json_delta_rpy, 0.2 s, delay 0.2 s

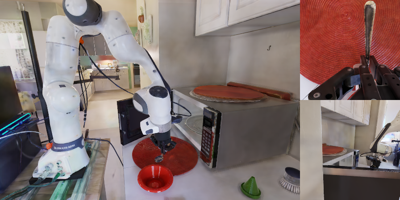R 431 -27 87, 14 29 -95, 76 -64 -8, 11. Camera 276 -637 526, 15 95 -27, 99 -16 -2

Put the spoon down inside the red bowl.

{"arm": {"position": {"x": -13.9, "y": -23.2, "z": 0.1}, "rotation": {"roll": 3.1, "pitch": -3.3, "yaw": 6.6}, "grip": 0.00}}
